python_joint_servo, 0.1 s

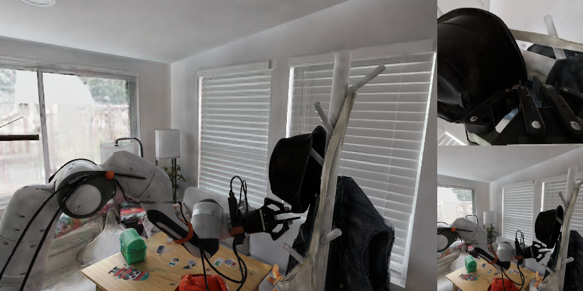R joints -27 16 13 -109 -129 98 28, 642 -389 344, 25 -89 38, -18 -42 -89, 17. Camera -58 -730 650, 72 68 -14, 69 -72 3
arm.servo_j([-0.473, 0.275, 0.218, -1.911, -2.250, 1.714, 0.485])
arm.gripper.move(0.017)

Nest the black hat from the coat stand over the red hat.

arm.servo_j([-0.472, 0.270, 0.220, -1.907, -2.247, 1.718, 0.476])
arm.gripper.move(0.000)
